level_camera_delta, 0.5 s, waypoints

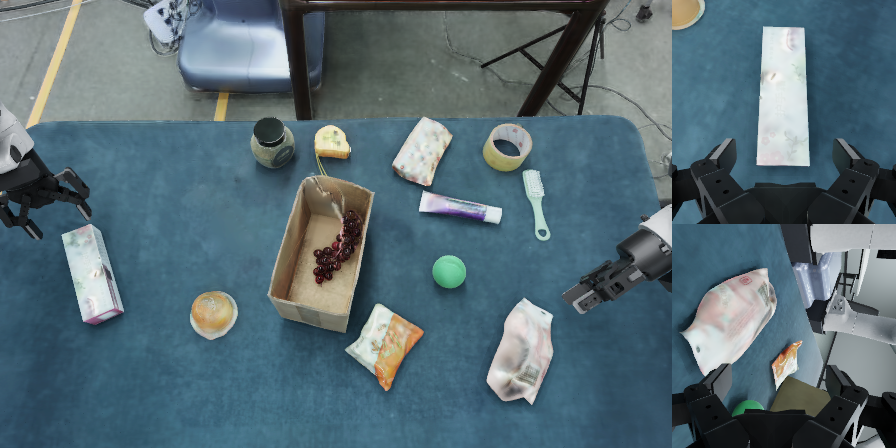R 397 742 171, -76 44 -48, -29 -89 -36, 82. L -517 775 326, 21 86 -45, -90 0 -43, 85. Camera 867, 0 92 39, 100 0 0

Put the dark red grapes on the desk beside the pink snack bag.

R349471539559468478503 L500500500500500500501
